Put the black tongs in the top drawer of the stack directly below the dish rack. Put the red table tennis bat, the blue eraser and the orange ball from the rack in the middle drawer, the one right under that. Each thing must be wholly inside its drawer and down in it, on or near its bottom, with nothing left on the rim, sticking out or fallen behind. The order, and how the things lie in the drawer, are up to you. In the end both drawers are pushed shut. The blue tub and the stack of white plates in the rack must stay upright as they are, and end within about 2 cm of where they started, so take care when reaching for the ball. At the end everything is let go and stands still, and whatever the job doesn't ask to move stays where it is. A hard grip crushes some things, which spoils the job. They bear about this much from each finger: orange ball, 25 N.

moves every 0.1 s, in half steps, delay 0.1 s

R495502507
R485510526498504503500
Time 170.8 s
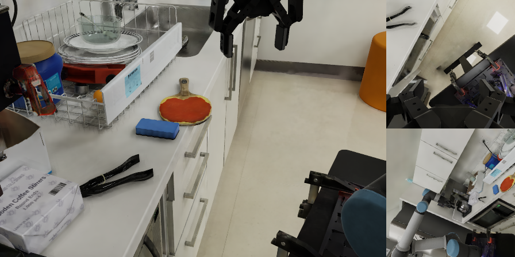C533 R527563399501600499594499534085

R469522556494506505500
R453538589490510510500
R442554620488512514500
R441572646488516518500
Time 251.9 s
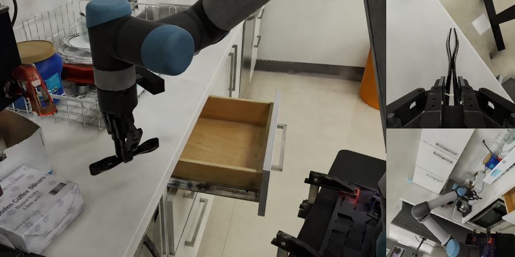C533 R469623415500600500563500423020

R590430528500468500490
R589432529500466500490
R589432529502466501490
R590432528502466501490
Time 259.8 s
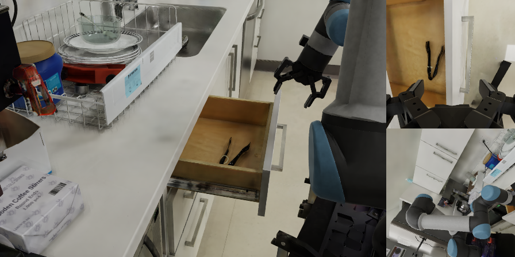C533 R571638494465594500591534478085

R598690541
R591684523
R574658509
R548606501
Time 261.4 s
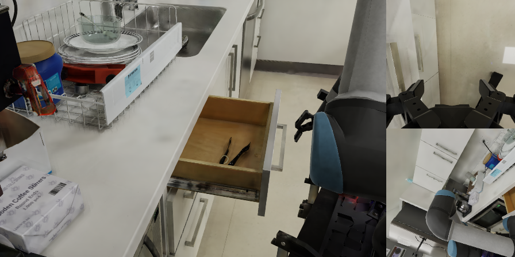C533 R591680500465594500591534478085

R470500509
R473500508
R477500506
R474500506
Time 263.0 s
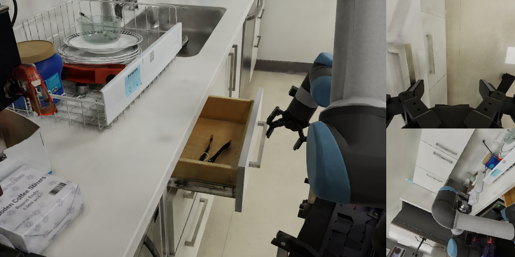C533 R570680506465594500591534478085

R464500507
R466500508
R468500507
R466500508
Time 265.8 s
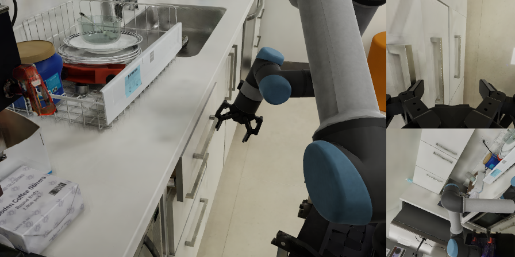C533 R531680516465594500591534478085

R474500502
R477500501
R480500501
R483502500
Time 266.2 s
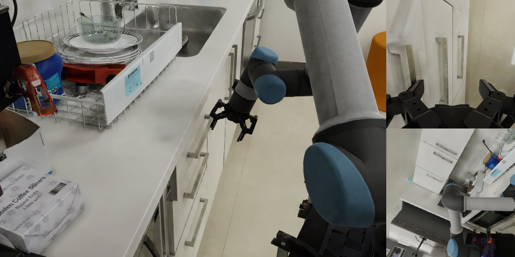C533 R527680516465594500591534478085

R484502501
R488500499
R489500498
R515482493499498512500
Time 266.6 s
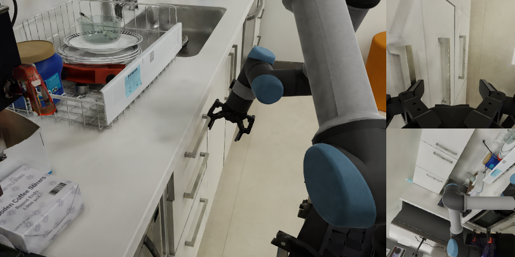C533 R526680517465594500591534478085

R537466489500498524500
R555450487503496534500
R557450488503496534500
R558448489503496534500
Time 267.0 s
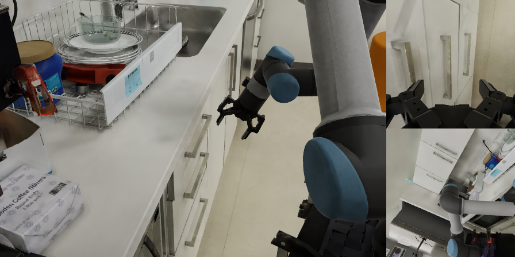C533 R532675515452588500586547479085

R560448487503498534500
R537464492503498521500
R515480496502498508500
R498494499
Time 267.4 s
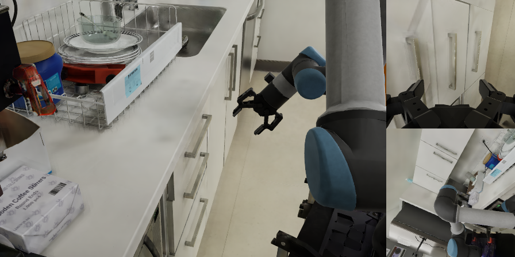C533 R541668513438578501577561482085

R498494499
R498494499
R498494499
R498496499
hold
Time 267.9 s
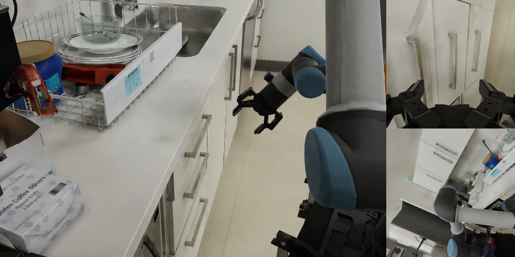C533 R541667513438578501577561482085

hold
hold
hold
hold
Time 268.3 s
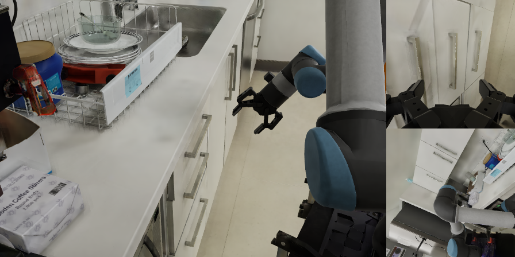C533 R541667513438578501577561482085

hold
hold
hold
hold
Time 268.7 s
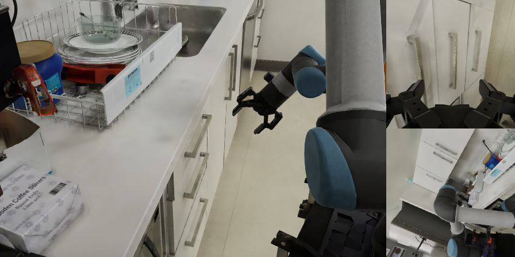C533 R541667513438578501577561482085

hold
hold
hold
hold
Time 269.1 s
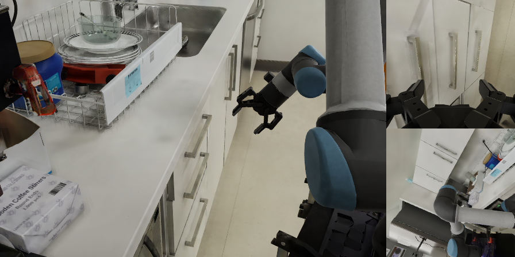C533 R541667513438578501577561482085

done
